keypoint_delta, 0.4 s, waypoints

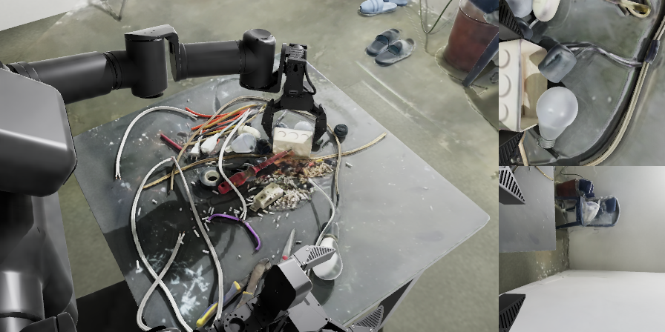R 188 665 303, 80 29 52, 54 2 -84, 108. L 121 871 777, -3 98 -21, 99 0 -13, 108. Camera 897, 1 78 63, 100 -1 0

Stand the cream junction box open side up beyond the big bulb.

L501500499455500506544501495
